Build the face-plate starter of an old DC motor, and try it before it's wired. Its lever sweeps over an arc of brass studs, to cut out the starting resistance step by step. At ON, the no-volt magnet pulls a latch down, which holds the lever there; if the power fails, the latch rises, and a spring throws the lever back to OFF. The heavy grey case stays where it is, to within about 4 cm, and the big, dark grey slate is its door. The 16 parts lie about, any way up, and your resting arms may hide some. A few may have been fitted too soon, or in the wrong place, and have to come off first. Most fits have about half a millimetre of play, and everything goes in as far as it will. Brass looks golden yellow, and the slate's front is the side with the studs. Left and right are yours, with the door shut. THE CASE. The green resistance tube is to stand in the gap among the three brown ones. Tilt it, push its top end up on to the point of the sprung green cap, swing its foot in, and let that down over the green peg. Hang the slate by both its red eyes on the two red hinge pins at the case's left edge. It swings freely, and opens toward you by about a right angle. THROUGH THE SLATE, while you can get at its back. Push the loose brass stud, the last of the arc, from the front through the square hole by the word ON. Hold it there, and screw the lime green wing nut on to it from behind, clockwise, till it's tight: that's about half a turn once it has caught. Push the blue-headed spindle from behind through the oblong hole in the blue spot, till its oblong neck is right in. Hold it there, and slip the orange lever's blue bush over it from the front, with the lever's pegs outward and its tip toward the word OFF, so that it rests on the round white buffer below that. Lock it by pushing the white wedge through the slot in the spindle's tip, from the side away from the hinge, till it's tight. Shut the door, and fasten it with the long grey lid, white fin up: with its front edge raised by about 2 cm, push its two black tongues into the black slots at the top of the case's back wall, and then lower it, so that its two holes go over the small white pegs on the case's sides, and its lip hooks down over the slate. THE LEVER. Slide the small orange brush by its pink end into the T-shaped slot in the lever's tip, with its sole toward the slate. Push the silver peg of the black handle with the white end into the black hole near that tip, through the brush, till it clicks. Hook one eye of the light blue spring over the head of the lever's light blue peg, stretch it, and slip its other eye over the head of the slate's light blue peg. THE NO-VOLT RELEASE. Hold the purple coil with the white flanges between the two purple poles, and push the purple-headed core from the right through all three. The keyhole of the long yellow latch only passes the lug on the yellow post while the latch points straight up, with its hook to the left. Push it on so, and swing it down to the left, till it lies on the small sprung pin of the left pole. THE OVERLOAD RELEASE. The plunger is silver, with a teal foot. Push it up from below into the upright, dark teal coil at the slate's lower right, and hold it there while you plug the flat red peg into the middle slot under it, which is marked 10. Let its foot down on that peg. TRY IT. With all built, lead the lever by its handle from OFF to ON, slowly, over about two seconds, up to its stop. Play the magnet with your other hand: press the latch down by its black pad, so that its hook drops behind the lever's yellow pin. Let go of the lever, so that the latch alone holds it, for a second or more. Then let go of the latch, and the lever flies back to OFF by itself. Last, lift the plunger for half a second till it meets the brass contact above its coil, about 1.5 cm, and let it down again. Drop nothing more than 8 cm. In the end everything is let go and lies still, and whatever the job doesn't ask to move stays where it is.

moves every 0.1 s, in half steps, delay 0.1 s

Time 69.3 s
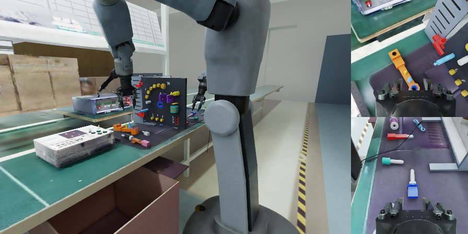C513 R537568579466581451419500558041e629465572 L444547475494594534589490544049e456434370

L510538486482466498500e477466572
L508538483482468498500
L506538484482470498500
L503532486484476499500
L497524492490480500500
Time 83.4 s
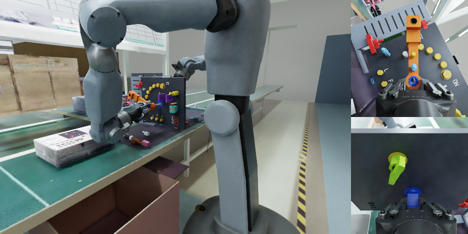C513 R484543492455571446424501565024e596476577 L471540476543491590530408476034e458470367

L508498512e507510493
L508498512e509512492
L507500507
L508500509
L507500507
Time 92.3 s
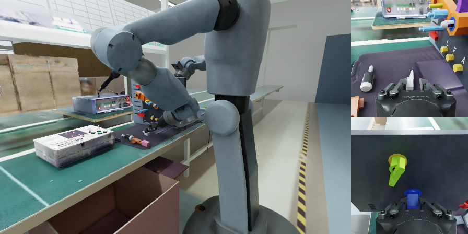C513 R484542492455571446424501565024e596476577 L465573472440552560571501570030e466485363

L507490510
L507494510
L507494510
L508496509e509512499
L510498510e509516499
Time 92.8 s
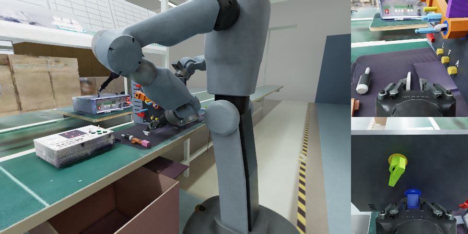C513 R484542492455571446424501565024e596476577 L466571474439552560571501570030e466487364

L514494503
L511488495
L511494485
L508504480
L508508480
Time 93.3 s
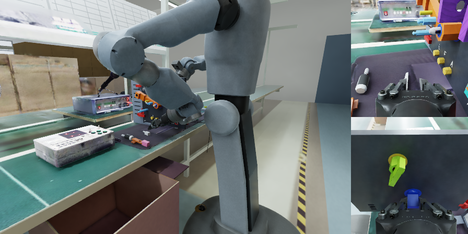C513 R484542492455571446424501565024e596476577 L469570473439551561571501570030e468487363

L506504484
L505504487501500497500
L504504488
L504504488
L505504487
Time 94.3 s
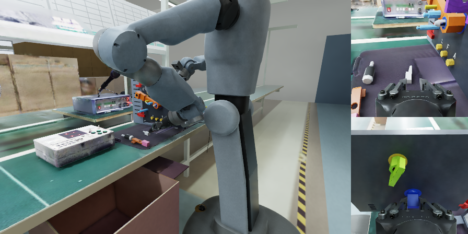C513 R484542492455571446424501565024e596476577 L470572469440552561571500570030e470484359

L496492501497516499500
L492484503493532500500
L483480500491536501508
L488478504493538500508
L486478500493536500510
L484480501491536501506
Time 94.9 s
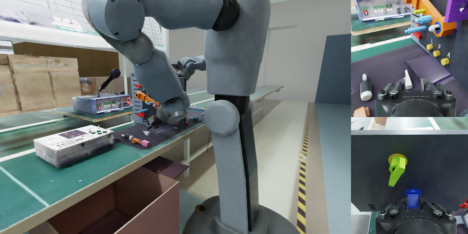C513 R484542492455571446424501565024e596476577 L469568469461557573589503546036e471468350

L481480504492536503508
L478482503492536503506
L480486502492536503509
L477488501492536503506
L477494501492536503508
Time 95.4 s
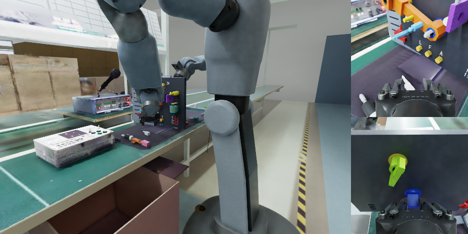C513 R484542492455571446424501565024e596476577 L468565470488563577599505511048e475457344

L474496501492536503506
L477502501492536503508
L475504503492536503506
L477508501491536501508
L475510503492536503506
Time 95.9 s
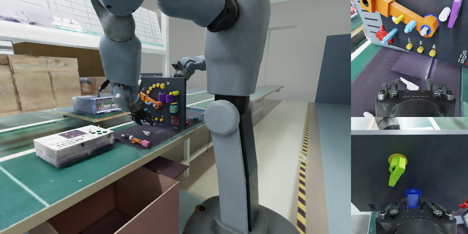C513 R484542492455571446424501565024e596476577 L466565470515568572597505475059e472458346

L475514503492536503508e476536531
L475516503491536501506e474540537
L480518502493530500508
L481514501494526502506
L481510501496522501500
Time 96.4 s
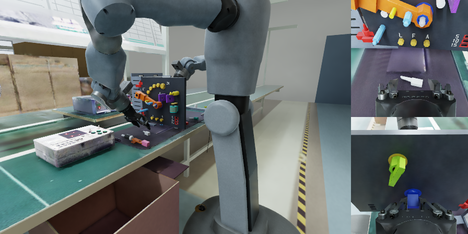C513 R484542492455571446424501565024e596476577 L463569470536573558583502445070e465465355

L486504505498512501500
L488506501497510502505
L493506500496518501500
L491508504497522499500
L488508501496516501500
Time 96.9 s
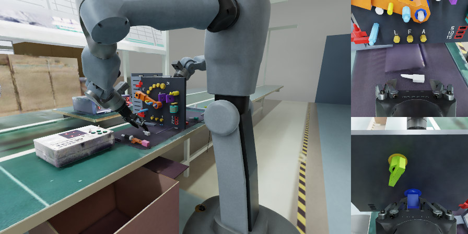C513 R484542492455571446424501565024e596476577 L461570470545575549573501432076e461469362

L492506498498506501500
L496502501
hold
hold
hold
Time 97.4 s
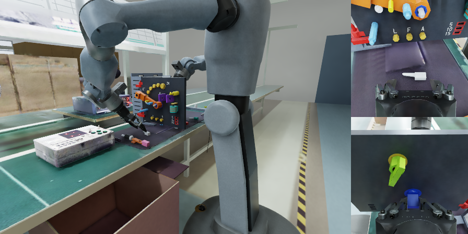C513 R484542492455571446424501565024e596476577 L459571470547575546570500428076e459470365

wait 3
L515508511
L530518523499500498500
L534520521
L522520514
L507512507498502501460
L504504502498502501460
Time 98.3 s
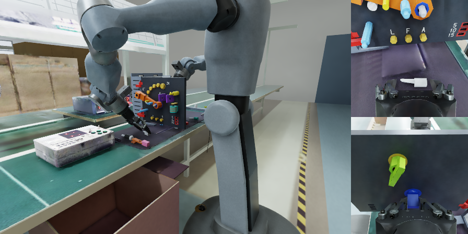C513 R484542492455571446424501565024e596476577 L464575474547575546570500428071e458472368

L498498501500500500460
L497498499500500500460
L499498498500500500460
L500498500500500500460
L492472491
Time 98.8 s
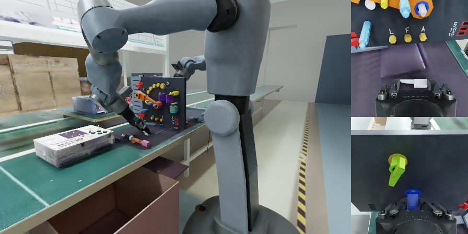C513 R484542492455571446424501565024e596476577 L465576474547576545569499428060e458472368

L486444483
L486456490
L498484501
L506500501
hold
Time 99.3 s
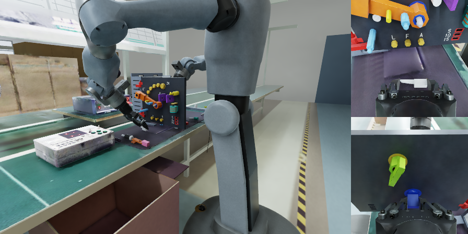C513 R484542492455571446424501565024e596476577 L462569472547576545569500428060e460468364

hold
L496490473495502511490
L489478445490502521490
L486470441490502524490
L493470447489504522490
L493470444490504524490
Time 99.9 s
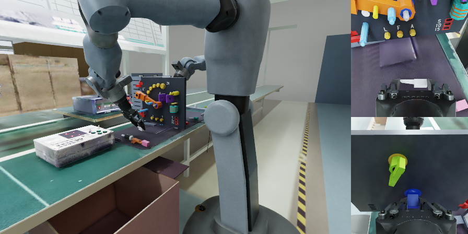C513 R484542492455571446424501565024e596476577 L460565461537585538568504427060e464463356

L491470445491504523490
L491472445490504521490
L489470442488504525490
L488472447490504524490
L490478451488508525490
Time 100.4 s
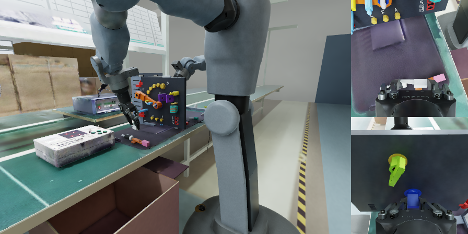C513 R484542492455571446424501565024e596476577 L456559444518594528565510425060e473455346

L485486443484510530490
L483492446483512531490
L484500453483514531490
L488510457482514530490
L492518457480514528490
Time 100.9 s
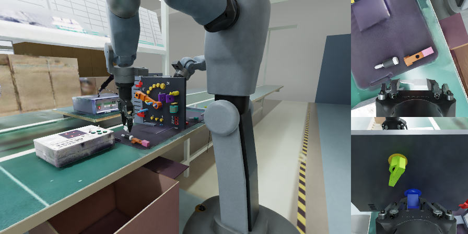C513 R484542492455571446424501565024e596476577 L450558430492599512554515417060e479451340

L491520462482516527490
L491522462482516527490
L488522462480514528490
L491522462480514528490
L491524465480516528490
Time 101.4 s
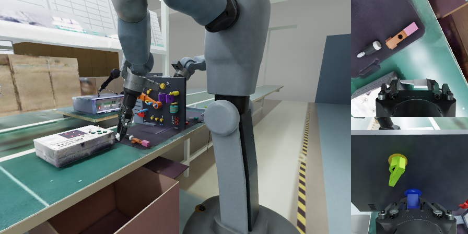C513 R484542492455571446424501565024e596476577 L444562419464593497538512408060e478452341

L491524462479516526490
L490524461479514526490
L491524462481514525490
L497520475489508512490e499522503
L500522483495504506490e503522501
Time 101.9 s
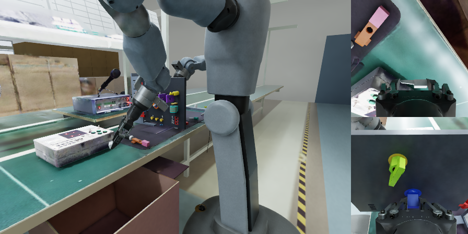C513 R484542492455571446424501565024e596476577 L440567410442580489524504403060e474457344

L494522487496502508490
L499526488493502505490
L495520493496502505490
L495516493
L498510494
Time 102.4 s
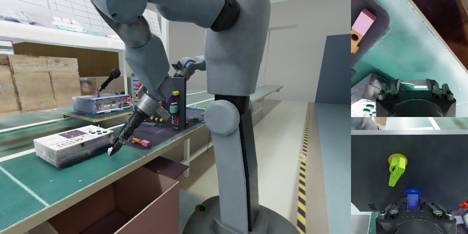C513 R484542492455571446424501565024e596476577 L439572408437577487522502402060e473462346

L496508498
L498510501
L500512500
L499512498e506516498
L497510499e508514497
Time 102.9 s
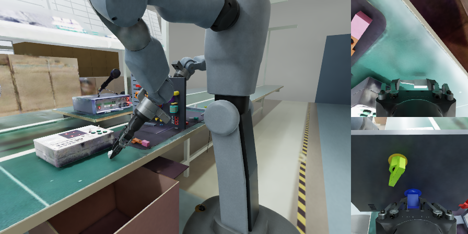C513 R484542492455571446424501565024e596476577 L439575408437577487522501402060e473463346

L497506499
hold
L497498502
L497498502
L497498502
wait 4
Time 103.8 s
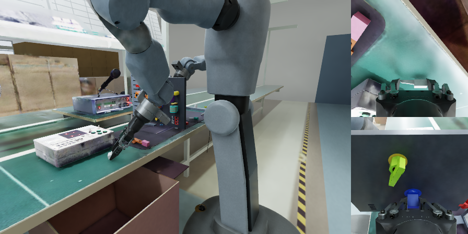C513 R484542492455571446424501565024e596476577 L439575407437577487522501402060e474464346

L500500500498502501514
L500500500498502501514
L503502498499500498512
L503502498
hold
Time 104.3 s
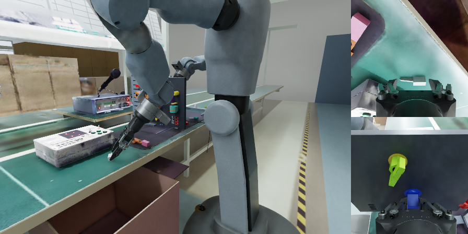C513 R484542492455571446424501565024e596476577 L439576408437577487521501402072e474464346

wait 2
L517480503
L533458506500498500500
L528460502510490493500
L515472494515482487500
L497474485517476486495
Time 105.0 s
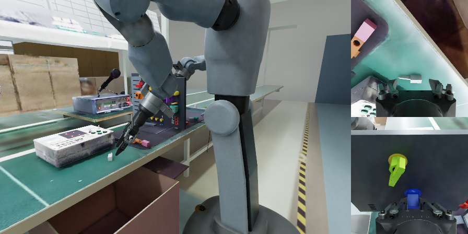C513 R484542492455571446424501565024e596476577 L444570406441580486527503404072e475460344

L494480487520476484500
L489480484520474486494
L489482484520474486500
L486486487520474486495
L483488485521474488500
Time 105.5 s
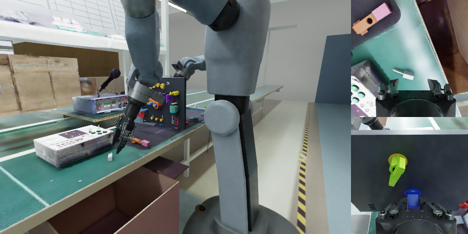C513 R484542492455571446424501565024e596476577 L445566402458590489550513414066e483447337

L485490489521474488494
L484490487519472489500
L483492492521474488495
L483494490521474488500
L484494487521472488495e518472495
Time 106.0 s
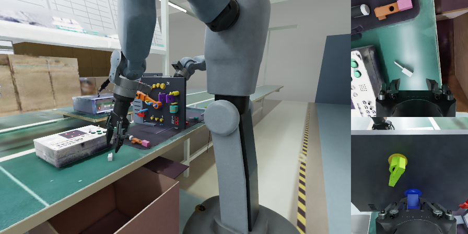C513 R484542492455571446424501565024e596476577 L443565400472596499571519432059e491439333

L488498489520472486500e515476497
L488500486518472488494
L489500491519472489500
L490502490519472489494
L492502491520472491500
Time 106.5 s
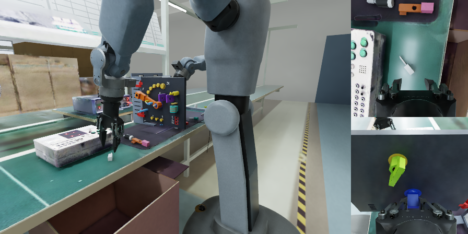C513 R484542492455571446424501565024e596476577 L442565398484598512588520457052e495434332

L494504492520472491495
L497504492519472489500
L497506495519472489495
L497506495520470491500
L498506494520470491494
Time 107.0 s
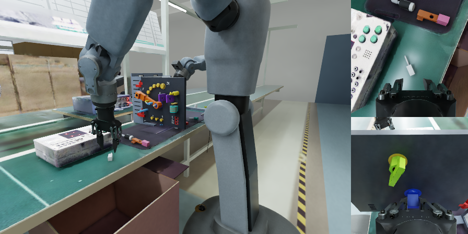C513 R484542492455571446424501565024e596476577 L443566398489596527598516485045e498433331

L500508493519472489500
L499508496520472491494
L498508494520470491500e498490504
L501508494519470489495e493492505
L502510492519472489500
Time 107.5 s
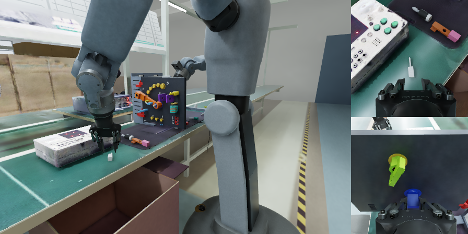C513 R484542492455571446424501565024e596476577 L443568399489590543599506514038e500432330

L501506494511484495500
L500504493
hold
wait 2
L491516523504502499500
L482532544507504500500
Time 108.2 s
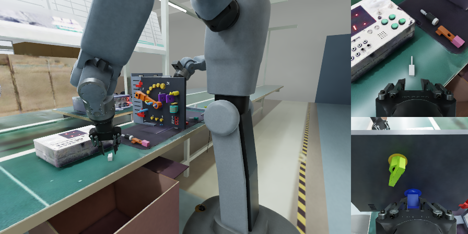C513 R484542492455571446424501565024e596476577 L443569398487587548597501523035e498432331

L484536540
L489532522
L494518509500500500465
L498506501500500500465
L498502497500500500477
